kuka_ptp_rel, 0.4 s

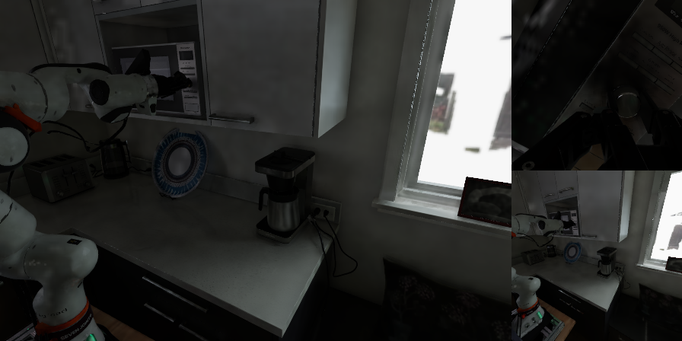R joints 22 -28 -6 -128 57 200 87, 577 -2 651, 100 -1 1, -1 -84 55, 28. Camera -235 -739 710, 82 45 -36, 47 -88 -2

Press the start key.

PTP_REL {A1 -1.00, A2 0.06, A3 0.78, A4 0.43, A5 1.74, A6 -0.83, A7 -1.35}
GRIP(43.8)
